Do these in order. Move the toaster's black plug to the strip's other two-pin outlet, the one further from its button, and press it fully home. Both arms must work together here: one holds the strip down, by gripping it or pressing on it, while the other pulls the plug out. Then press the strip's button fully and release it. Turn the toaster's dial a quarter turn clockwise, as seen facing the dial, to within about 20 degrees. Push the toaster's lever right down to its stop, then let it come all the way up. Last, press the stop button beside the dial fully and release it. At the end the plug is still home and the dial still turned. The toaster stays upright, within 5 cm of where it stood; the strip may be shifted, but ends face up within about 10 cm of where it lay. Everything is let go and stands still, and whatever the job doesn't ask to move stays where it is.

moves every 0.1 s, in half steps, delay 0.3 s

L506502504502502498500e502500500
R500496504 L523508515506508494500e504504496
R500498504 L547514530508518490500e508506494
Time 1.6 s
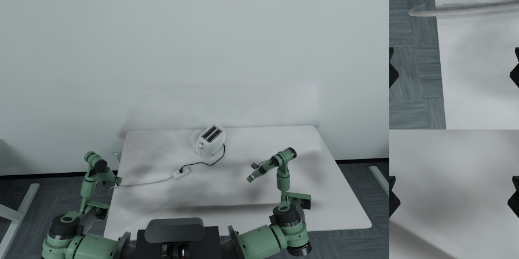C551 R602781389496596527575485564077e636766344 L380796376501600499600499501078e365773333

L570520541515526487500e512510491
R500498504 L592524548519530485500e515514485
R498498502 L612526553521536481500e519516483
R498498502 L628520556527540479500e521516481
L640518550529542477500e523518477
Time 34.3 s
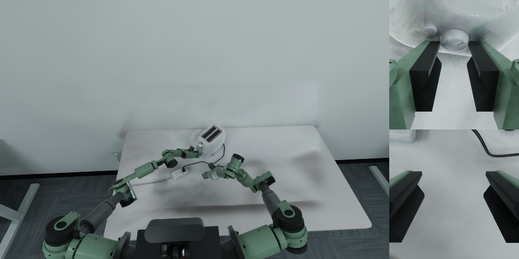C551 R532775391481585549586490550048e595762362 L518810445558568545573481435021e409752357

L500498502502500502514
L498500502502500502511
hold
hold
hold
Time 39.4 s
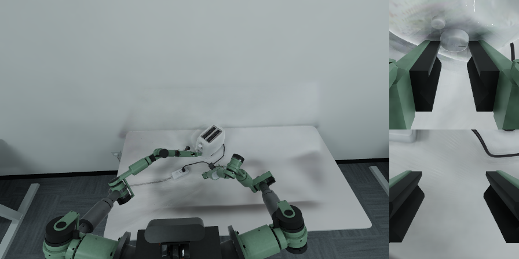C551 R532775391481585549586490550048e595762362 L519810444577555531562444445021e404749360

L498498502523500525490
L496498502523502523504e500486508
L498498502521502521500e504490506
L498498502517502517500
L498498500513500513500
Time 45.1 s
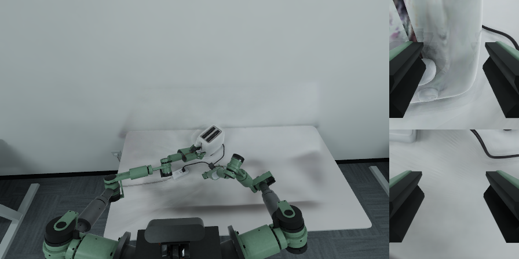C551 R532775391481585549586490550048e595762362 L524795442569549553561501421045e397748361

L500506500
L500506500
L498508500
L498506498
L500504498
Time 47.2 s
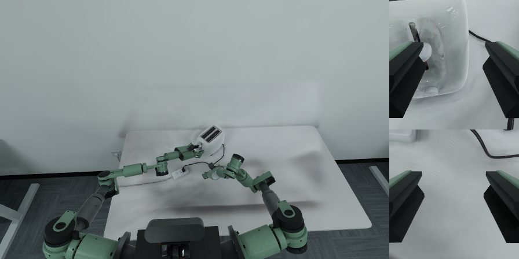C551 R532775391481585549586490550048e595762362 L520783437568550553561501421045e390744364

L496526504494498498500
L498526504496498500500
L498526504496496500500
L498526504
L498526504496498500500
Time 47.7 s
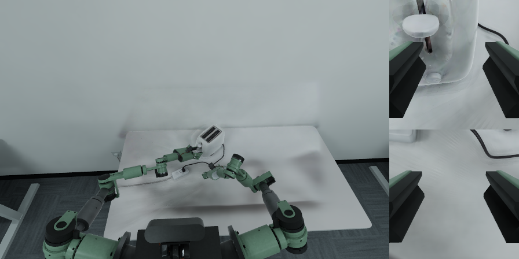C551 R532775391481585549586490550048e595762362 L518790438567552553563497423045e390748361

L498524504496498500500
L498526504496496498500
L498528504
L498526502496498500500
L498524504
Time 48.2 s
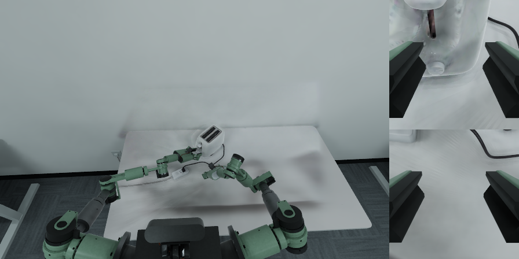C551 R532775391481585549586490550048e595762362 L517797439566553553565494425045e391750360

L498524504496498500500
L498516502
L500514502498498500500
L498518502498498500500
L498516502498498500500
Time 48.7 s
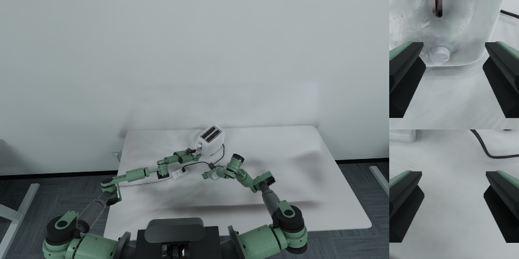C551 R532775391481585549586490550048e595762362 L516802440565554553567492426045e393752358

L500514504498498498500
L502514504
L500512502496498500500
L500510502
L504506506
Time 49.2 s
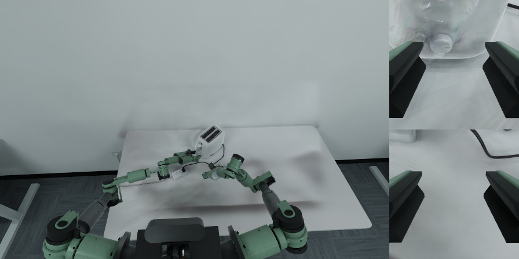C551 R532775391481585549586490550048e595762362 L516806441565555553568490427045e394753358

L506504506
L508502506e512504497
L506502506
L504502502
L504502504
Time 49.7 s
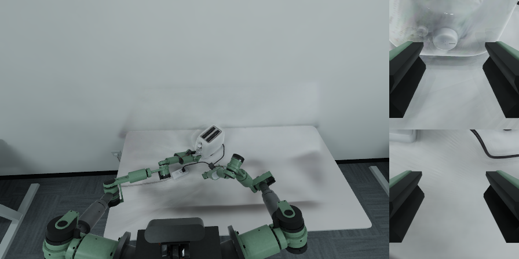C551 R532775391481585549586490550048e595762362 L517808442564556553568490428045e396753357

L504502502
L504500502
L504500504
L504500504
L504500502
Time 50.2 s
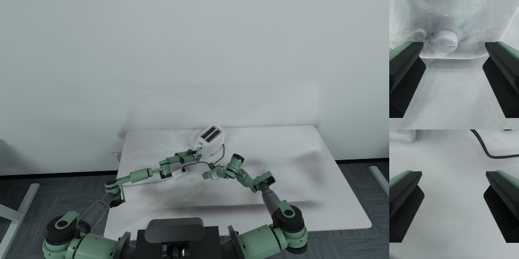C551 R532775391481585549586490550048e595762362 L518809443564556553569489428045e398753357

L502500502
L502500504
L504500502
L504500502
L504500504
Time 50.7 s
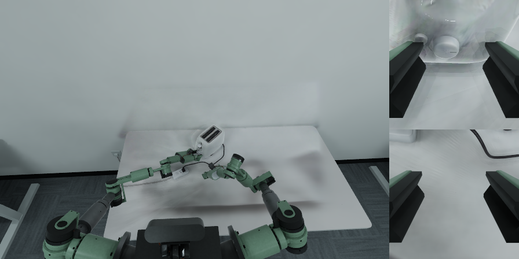C551 R532775391481585549586490550048e595762362 L518809444564555553569489428045e399753358

L506500504
L504500502
hold
hold
hold
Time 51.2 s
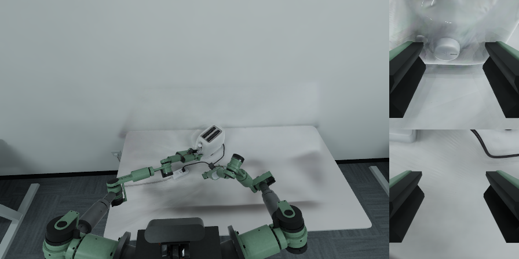C551 R532775391481585549586490550048e595762362 L519809445564555553569489429045e400752358

hold
L494494494
L489490485
L475456479
L463424474
L461412476500500500506
L465408476500500500506
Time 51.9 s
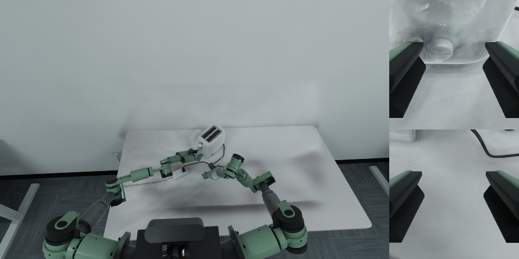C551 R532775391481585549586490550048e595762362 L517805441565556552568489428045e396751359

L476446491500498500505
L494486500
hold
hold
hold
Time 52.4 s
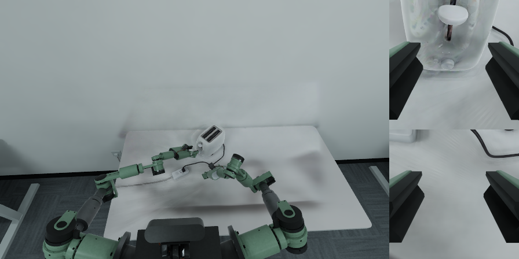C551 R532775391481585549586490550048e595762362 L510787438565555553569489428049e385748361

hold
hold
hold
hold
hold
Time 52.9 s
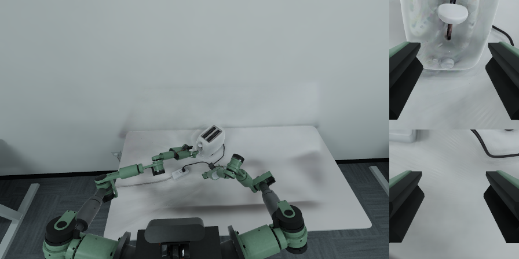C551 R532775391481585549586490550048e595762362 L511787438565555553569489428049e385748361

hold
hold
hold
hold
hold
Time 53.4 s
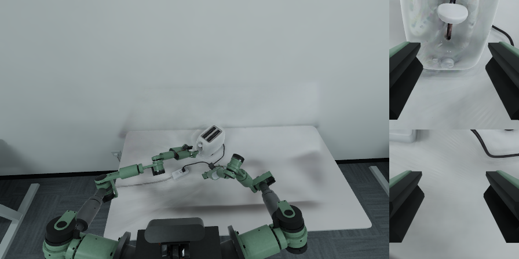C551 R532775391481585549586490550048e595762362 L511787438565555553569489428049e385748361

hold
hold
hold
hold
hold
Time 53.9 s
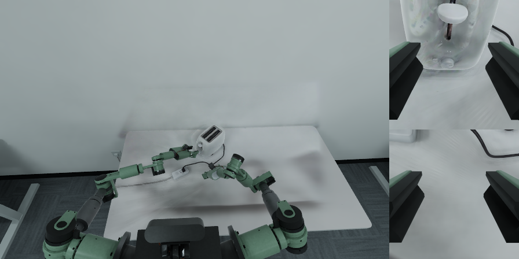C551 R532775391481585549586490550048e595762362 L511787438565555553569489428049e385748361

done
